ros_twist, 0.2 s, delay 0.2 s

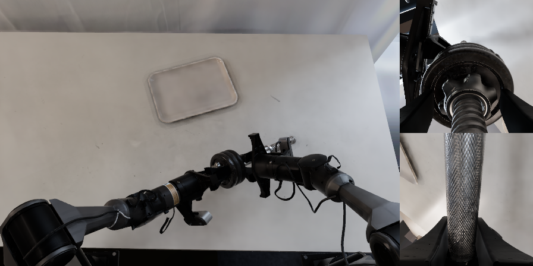R 266 -74 103, 30 65 -70, -81 -21 -55, 25. L 228 -13 136, 48 -77 -41, 13 53 -84, 64. Camera -14 21 930, 41 1 -91, 1 -100 -1

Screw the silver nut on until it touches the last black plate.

right_twist: {linear: {x: 0.000, y: 0.000, z: 0.000}, angular: {x: 0.00, y: 0.00, z: 0.00}}
right_gripper: {position: 0.000}
left_twist: {linear: {x: -0.003, y: -0.002, z: 0.003}, angular: {x: -1.17, y: 1.85, z: 0.92}}
left_gripper: {position: 0.079}
